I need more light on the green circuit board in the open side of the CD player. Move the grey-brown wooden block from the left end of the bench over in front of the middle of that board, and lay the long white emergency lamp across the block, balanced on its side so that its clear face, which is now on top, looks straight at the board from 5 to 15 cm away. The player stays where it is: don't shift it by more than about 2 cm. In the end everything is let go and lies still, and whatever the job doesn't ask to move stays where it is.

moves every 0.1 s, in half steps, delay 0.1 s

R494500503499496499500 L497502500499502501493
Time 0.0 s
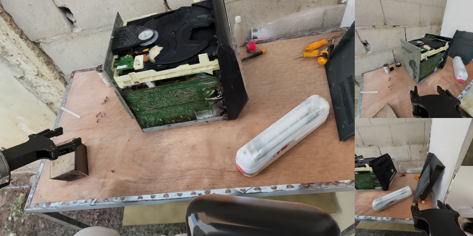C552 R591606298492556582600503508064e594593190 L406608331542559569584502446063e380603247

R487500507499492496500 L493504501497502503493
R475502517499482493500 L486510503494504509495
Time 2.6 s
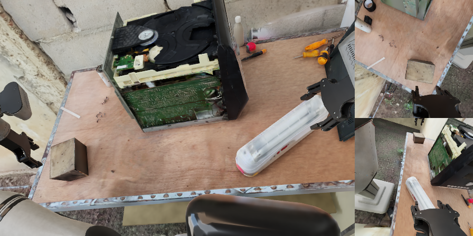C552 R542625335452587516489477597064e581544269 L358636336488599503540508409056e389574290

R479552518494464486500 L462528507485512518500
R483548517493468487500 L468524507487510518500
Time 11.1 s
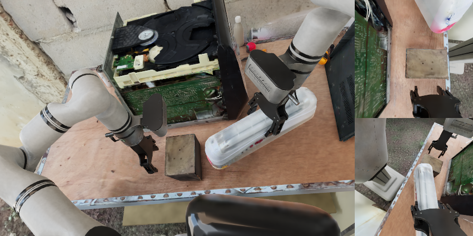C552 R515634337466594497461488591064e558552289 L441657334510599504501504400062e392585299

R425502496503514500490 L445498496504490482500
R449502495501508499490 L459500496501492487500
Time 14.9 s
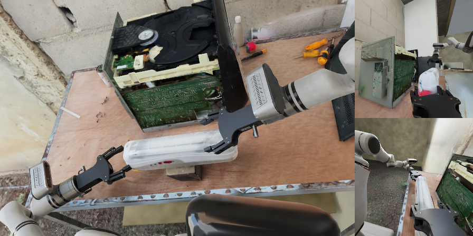C552 R487627330412547508500484599064e589563286 L426644331591495542542501409062e389632267

R555512501496530527500 L504504496e492488500
R555512501496532527500 L501502496
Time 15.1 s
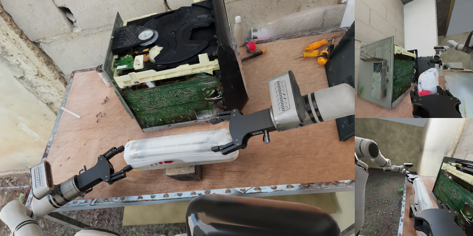C552 R492627330409537516511485598064e599569282 L427644331591495541541500409062e389631266

R557514497494532528500 L501502496
R557514497494532528500 L501502496
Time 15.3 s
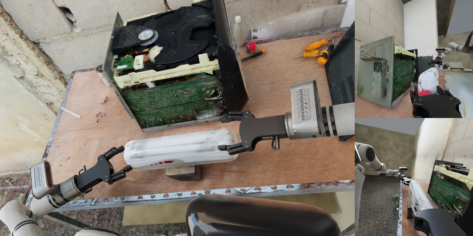C552 R495627330408530524520486597064e605574277 L427644331591495541541501409062e389631266

R548524497493528527500 L501502499
R538532496493524527500
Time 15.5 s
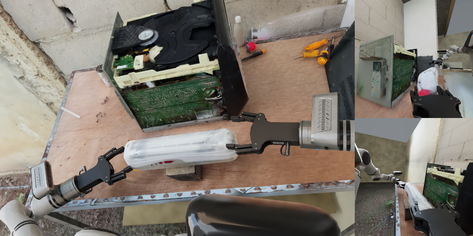C552 R502628330408519536534489593064e613586270 L427645331591495541541500409062e389631266

R518546493494516525500
R504554493496510524500
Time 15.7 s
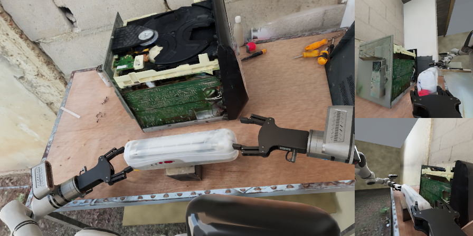C552 R505632331410511542541493591064e616596266 L427644331591495541541500409062e389631266

R494538492499504516500
R490530490499500513500
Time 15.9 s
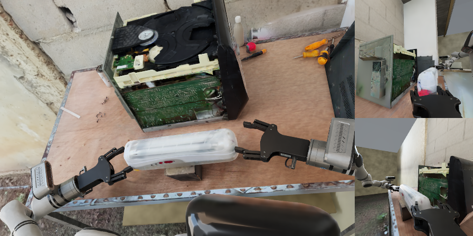C552 R505636331410506544544497590064e616604264 L427644331591495541541500409062e389631266

R490528490501500510500 Le493488501
R491532492500500508500 Le493488501
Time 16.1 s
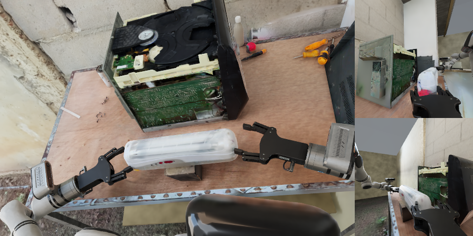C552 R505639331411503545545497589064e615609264 L427645331591495540541501409062e388630266

R491522489500500508500
R493520490
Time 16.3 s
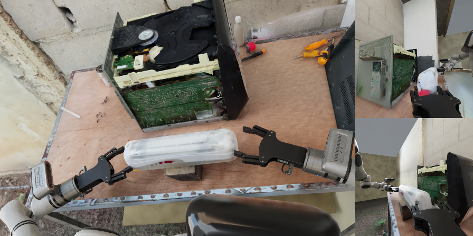C552 R505640331411500545545498589064e614613263 L427644331591495541541500409062e388629266

R491516489500498506500
R491514492
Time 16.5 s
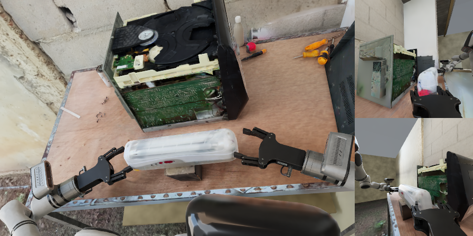C552 R504642331411498545545499589064e614615263 L427645331591496541541500409062e388629266

R491514492501500504500
R493514490
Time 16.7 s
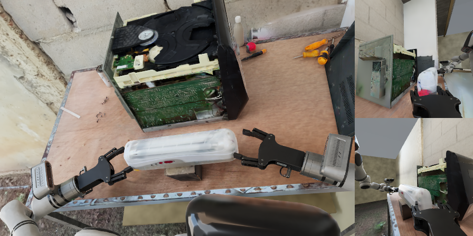C552 R504643331411497546546499589064e613617263 L427645331591495541541500409062e388629266

R493514490499500504500
R493508490
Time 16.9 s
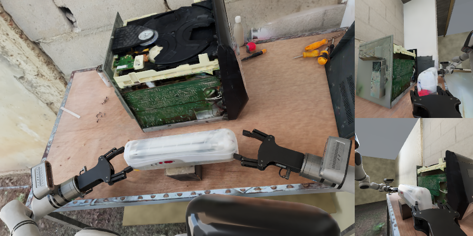C552 R504644331411496546546500589064e613619262 L427645331591495541541500409062e388629266

R493506490
R494504492
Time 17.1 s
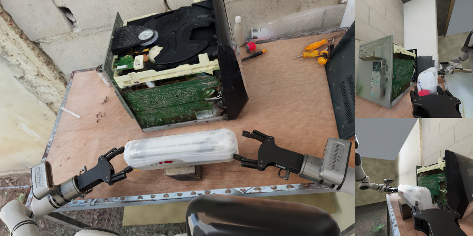C552 R504644331412495546546500589064e612620262 L427645331591495541541500409062e388629266

R494504492
R493504490
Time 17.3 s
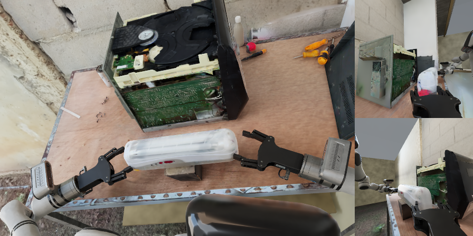C552 R504644331412495546547500589064e612620262 L427645331591495541541500409062e388629266

R493504490
R496502493
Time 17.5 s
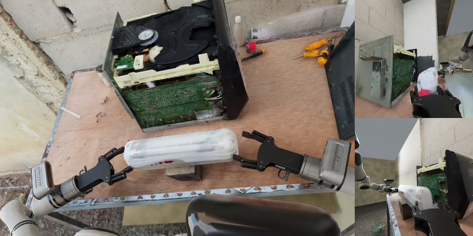C552 R503644330411495546546500589064e612620262 L427645331591495541541500409062e388629266

R499502496
hold
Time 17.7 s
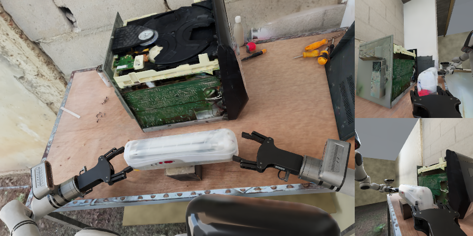C552 R503644330411495546546500589064e612620262 L427645331591495541541500409062e388629266

hold
hold
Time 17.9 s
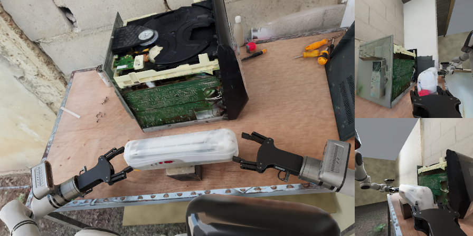C552 R503644330411495546546500589064e612620262 L427645331591495541541500409062e388629266

hold
R496500501 L504498501
R492500503 L510498501
R484496504 L517498500
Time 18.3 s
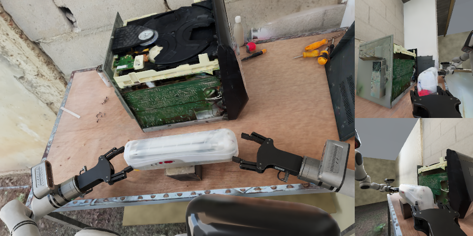C552 R503645330411496546546500589064e612621262 L428644331591496541541500409062e388629265

R480494506500498500500 L521498501
R483494506 L520498503
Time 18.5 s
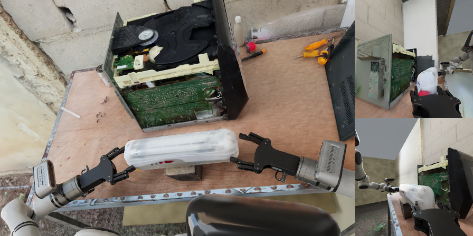C552 R501645330411496545545500589064e611621263 L430644331591496540540500409062e388630263

R487496504 L516498501
R489498503 L514498500
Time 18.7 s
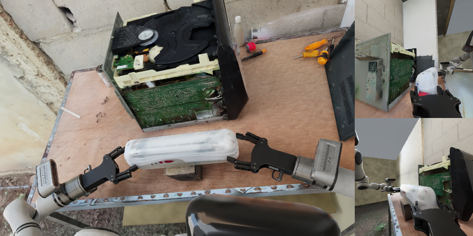C552 R499645330411496545545500589064e611622264 L432644331591496541541500409062e388630261

R489496503 L513498501
R489496503 L511500500
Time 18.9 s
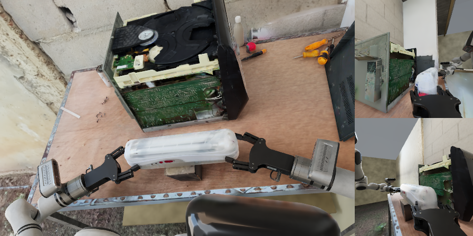C552 R498645330411496545545500589064e610622264 L433644331591496541541500409063e389631260

R489496503 L514500497
R489496500 L514500497
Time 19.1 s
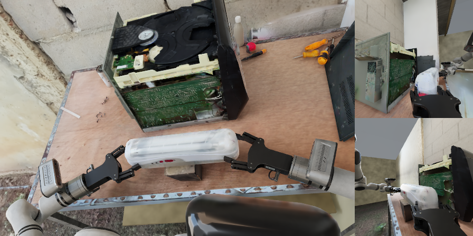C552 R498645331411496546546500589064e610623264 L433644332590496542543500410063e389631259

R489496497 L516500496
R489494494501498501487 L514500494500504500488
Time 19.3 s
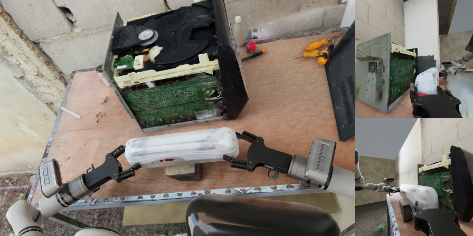C552 R498645332411496546546500589064e610623264 L433644332590496543543500410063e389631258

R490494493501498501487 L514500491500504500488
R490494493501496501488 L514500491500506500489
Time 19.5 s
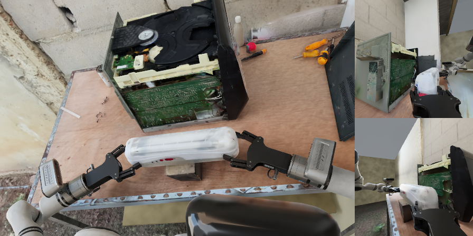C552 R498645332411496546546500589064e610624264 L433644333590496544544500410063e389631258

R489494492 L514500491500506497490
R489494492 L514500491500506497490
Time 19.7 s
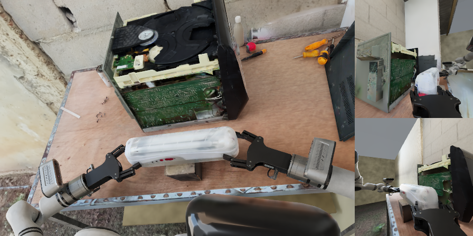C552 R498645332411496546546500589064e610624264 L433644333590496544544500410063e389631258

R490486490 L513490490500506500490
R490478490 L514482489500506500490
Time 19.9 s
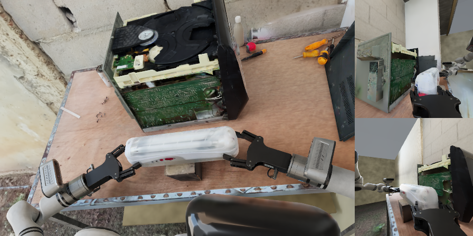C552 R498645332411497546546501589064e610623264 L433644333590496544544500410063e389631257

R490466490 L514472489501506499490
R489456489 L513464490503506497490
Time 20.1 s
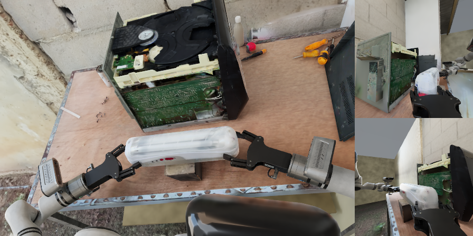C552 R498644332411498547546501589064e610622264 L433643333590497544544499410063e389630256

R489462489504496504490 L513470490503506497490
R489476489504496504490 L513482490503506497490
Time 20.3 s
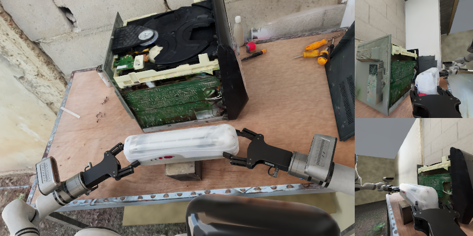C552 R498642332412498547547501589064e611621264 L433641333590497544544500410063e388630256

R489482489 L513488490503506497490
R489480489 L513488490503506497490
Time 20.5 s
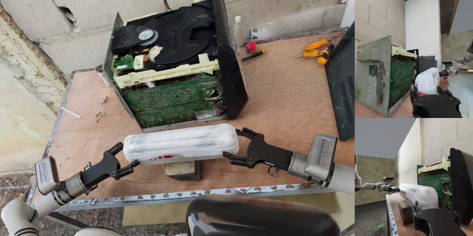C552 R498642332412498547547501589064e611621264 L433641333590497544544500410063e388629255

R489480489 L513488490503506497490
R489482489 L513488490503506497490
R489482489 L513488490503506497490
R489480489 L513488490503506497490
R489480489 L513488490503506497490
R489482489 L513488490503506497490
R489482489 L513488490503506497490
R489480489 L513488490503506497490
R489480489 L513488490503506497490
R489470489487496504490 L513478490486506497490
R489460489473496504490 L513468490472506497490
R489462489469496503490 L511470489469506497490
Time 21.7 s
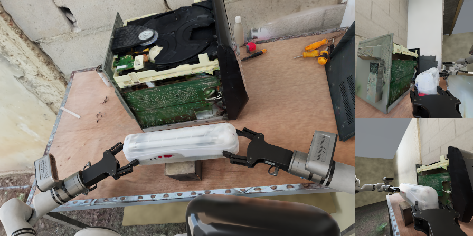C552 R498640332412503547547511588064e612617265 L433638333590502544544489411063e387626254

R489474489466496503490 L511482489466506497490
R489476489465496504490 L511484489465506499490
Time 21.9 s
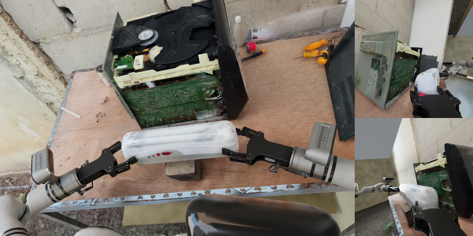C552 R498639332412509546547524585064e613612266 L433638333590508544544476413063e385622252

R489474492466498503490 L513482490465506499490
R489476492466498503490 L513484490463506497490
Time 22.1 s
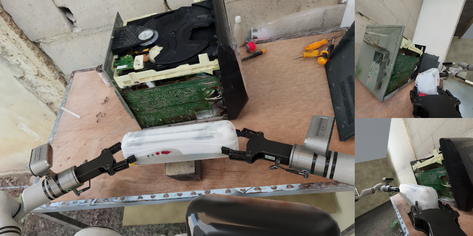C552 R498639331412515545547536581063e614606269 L433637333590514542544464418063e383618252

R490476493465496504490 L513484490463506497490
R489476492465496504490 L513482490463506497490
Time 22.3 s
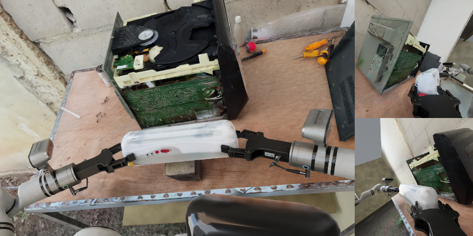C552 R498639331412522542547548574063e613598271 L433638332589520540544452424063e381613253

R489470494467496504490 L514480491466506497490
R489472497467496504490 L513482493466506497490
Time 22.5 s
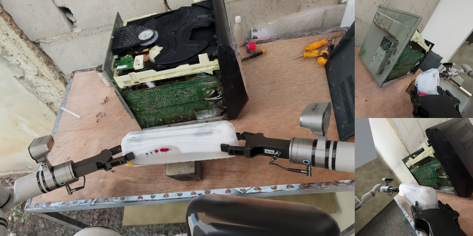C552 R498639331412527539547558566063e611589275 L433637332589526537545442432063e380609255

R489472500467496504490 L514480494465506496490
R487472499467496504490 L514480494465508496490
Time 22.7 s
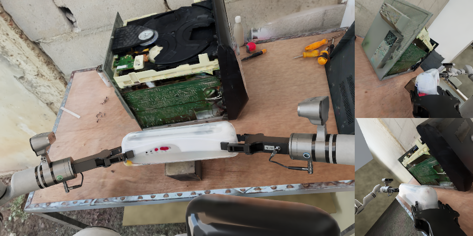C552 R498638331412532535547568557063e607580278 L433637332589530533545432441063e379605258

R487472496467496504490 L513482493465508496490
R487476496467496504490 L513482493466506497490
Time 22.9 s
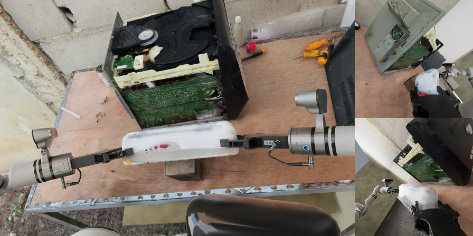C552 R498638331412536531547575547063e603573280 L433637332590534528544424452063e378601261

R486480497467496504490 L514484494466506497490
R484482496466496503490 L514488494466506497490e503492545
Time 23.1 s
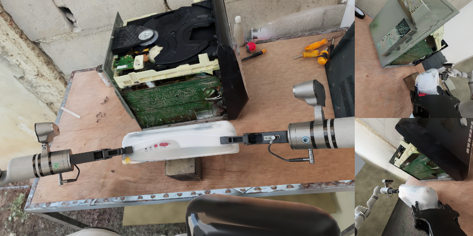C552 R498637331412539526547581536062e598568281 L433637332590538523544418463063e378599265

R486484494466496503490 L513488496466506497490e506498548
R484484493466494506490 L513488496466508497490
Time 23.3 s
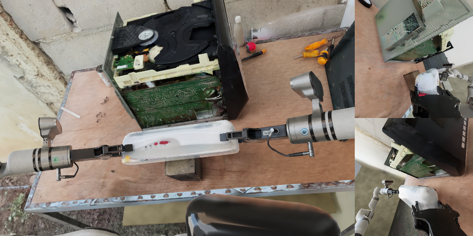C552 R498637332412543521547585524062e594565283 L433637332589541518544414475062e379598270

R484486493465494507490 L513488496465506496490
R484494490469494506490 L513496496470506496490
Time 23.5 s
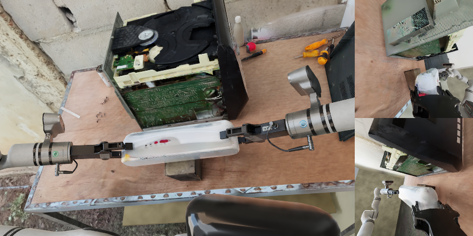C552 R498638332412544516546588513062e591564286 L433637332590543512544411487062e380598275

R484500490473496504490 L513502496476506496490
R484502490473496504490 L514504497476506496490
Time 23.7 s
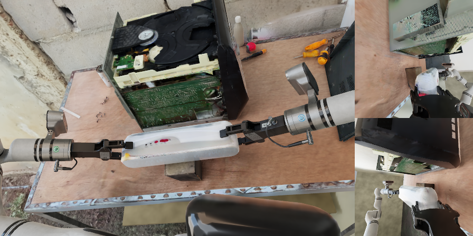C552 R498639332412545511546589504061e588565288 L433639332590544507544410496062e381598280

R483502492475496506490 L513504499479504496490
R484496490484496504490 L513498499489504494490
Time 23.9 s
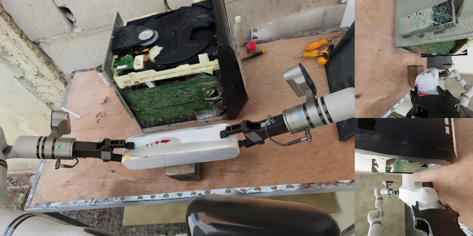C552 R498641333411546507546589496061e586566290 L433640332589545503544410504062e382599283

R484494490494496506490 L514496497497506494490
R486492492499496504490 L514496500501504496490
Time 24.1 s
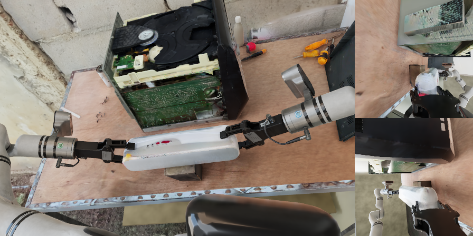C552 R498642332412546506546589494061e585567291 L433641332589545502544411506062e383599285

R484492490499496504490 L514494497503504494490
R484490490500498506490 L511494497503504494490
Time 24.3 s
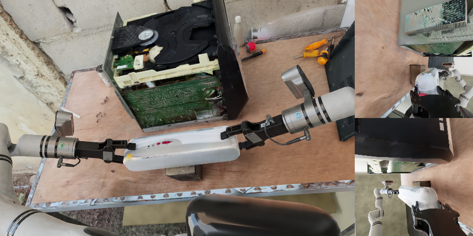C552 R498643332412547505547588494061e585568291 L433642332589545502545411506062e383600285

R484492493499498507490 L511496500503504494490
R487492493499498507490 L510496499501504496490
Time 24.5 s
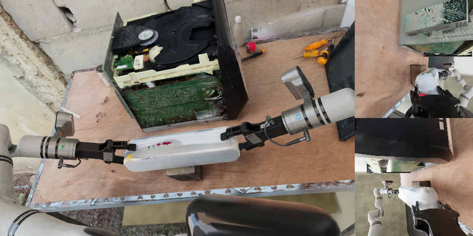C552 R498643332411546506546589495061e586568292 L433643332590544502544410505062e383600285

R487494493 L510498499
R487494493 L510496499
